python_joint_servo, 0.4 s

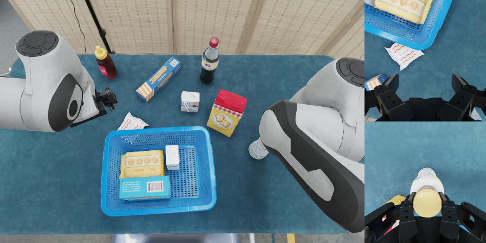R joints 1 0 -2 -135 0 135 39, 502 -259 204, 0 1 -100, -100 -9 0, 36. L joints 11 0 -7 -136 1 137 106, 499 284 197, 2 2 -100, -53 85 0, 85. Camera 250 2 855, 36 3 -93, 12 -99 1
right.servo_j([0.020, 0.001, -0.040, -2.351, 0.003, 2.353, 0.674])
right.gripper.move(0.036)
left.servo_j([0.190, -0.006, -0.127, -2.382, 0.019, 2.396, 1.852])
left.gripper.move(0.085)

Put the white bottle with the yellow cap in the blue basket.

right.servo_j([0.020, 0.002, -0.040, -2.350, 0.003, 2.353, 0.674])
right.gripper.move(0.000)
left.servo_j([0.241, 0.093, -0.073, -2.254, 0.013, 2.348, 1.907])
